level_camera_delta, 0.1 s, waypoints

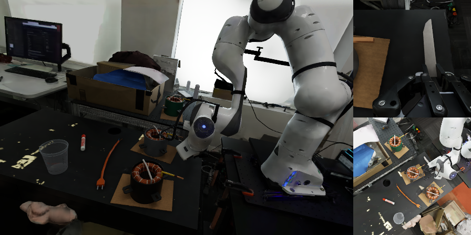R 169 532 684, 10 80 59, 98 1 -18, 19. Camera 572, 7 44 90, 99 -16 0

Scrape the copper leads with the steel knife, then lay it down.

R506517494500499499481
